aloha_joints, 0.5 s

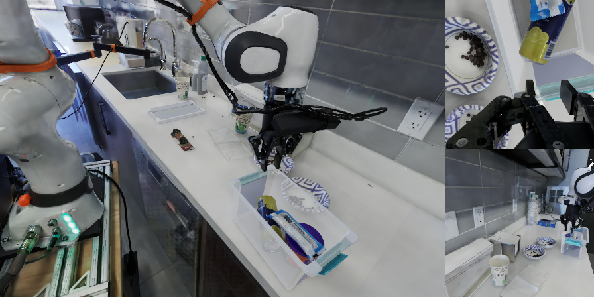R joints -14 -1 -2 -132 -2 136 -100, 502 -156 167, 5 -5 -100, -100 8 -5, 35. Camera 188 -511 514, 36 74 -56, 92 -38 9
[-0.249, -0.010, -0.040, -2.310, -0.041, 2.366, -1.752, 0.39]

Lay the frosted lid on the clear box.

[-0.167, -0.071, 0.064, -2.354, -0.106, 2.262, -1.353, 0.39]
